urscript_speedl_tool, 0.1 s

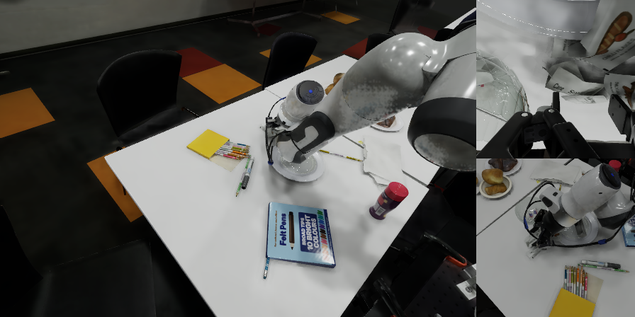R 214 581 758, 2 80 61, -99 9 -8, 54. Camera 603, 6 71 70, 100 -9 0

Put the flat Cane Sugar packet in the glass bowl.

speedl(in_tool([0.000, 0.000, 0.000, 0.00, 0.00, 0.00]), a=5)
rq_move(96)
